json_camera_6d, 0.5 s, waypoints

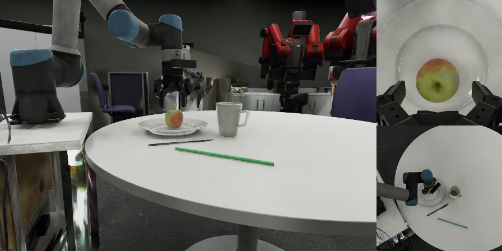R -52 -70 828, 3 98 18, -79 13 -61, 85. Camera 180, 0 -98 -19
{"arm": {"position": [-0.052, -0.070, 0.828], "rotation": [0.619, 0.126, -0.775, -0.785, 0.131, -0.605], "gripper": 0.085}}

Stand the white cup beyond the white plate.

{"arm": {"position": [0.098, -0.114, 0.749], "rotation": [0.126, 0.186, -0.974, -0.986, 0.132, -0.102], "gripper": 0.085}}
